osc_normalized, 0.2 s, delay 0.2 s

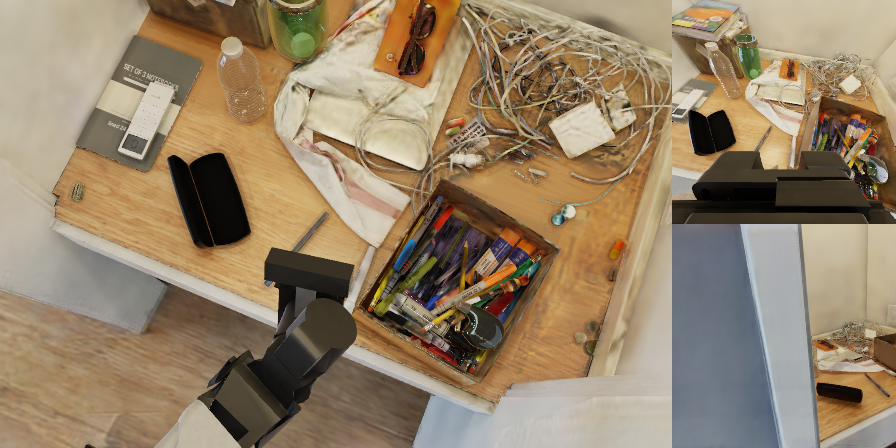R 471 -115 164, 79 15 -60, 24 -97 7, 14. Camera 360 -186 1007, 23 11 -97, 45 -89 0

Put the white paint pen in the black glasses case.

[-0.052, -0.029, -0.111, 0.027, 0.005, -0.028, 0.39]
